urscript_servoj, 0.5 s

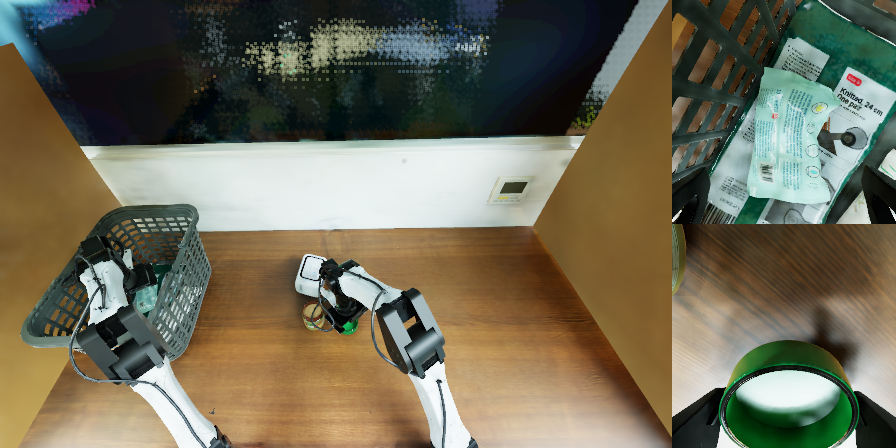R joints 31 131 100 -65 1 -8, 355 -30 21, -6 -5 -100, 65 -76 -1, 67. L joints 40 135 127 -58 1 10, 426 612 128, 33 25 -91, 52 -86 -4, 91. Camera -48 -7 894, 69 1 -73, 0 -100 -2
servoj([0.5490, 2.2802, 1.7476, -1.1260, 0.0141, -0.1471]) # right
rq_move(86) # right
servoj([0.6941, 2.3537, 2.2247, -1.0103, 0.0239, 0.1701]) # left
rq_move(23) # left

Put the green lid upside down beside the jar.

servoj([0.5490, 2.2855, 1.7476, -1.1260, 0.0142, -0.1488]) # right
rq_move(112) # right
servoj([0.6950, 2.3414, 2.2046, -1.0056, 0.0062, 0.1788]) # left
rq_move(22) # left
